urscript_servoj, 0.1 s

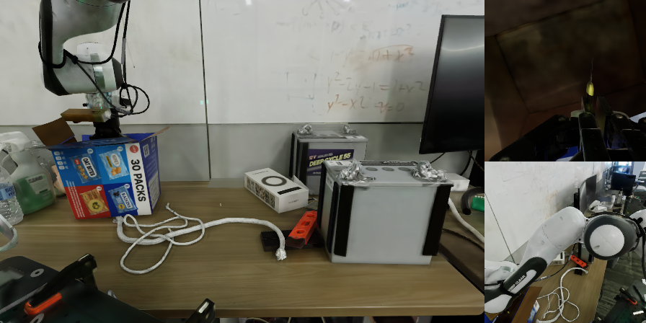R joints 18 54 31 -82 -32 127 44, 538 481 155, 0 0 -100, -24 97 0, 12. Camera 11 -261 424, 84 43 -33, 45 -89 -2
servoj([0.3179, 0.9347, 0.5400, -1.4277, -0.5601, 2.2159, 0.7651])
rq_move(221)

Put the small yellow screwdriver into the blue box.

servoj([0.3035, 0.9133, 0.5457, -1.4684, -0.5578, 2.2336, 0.7717])
rq_move(255)
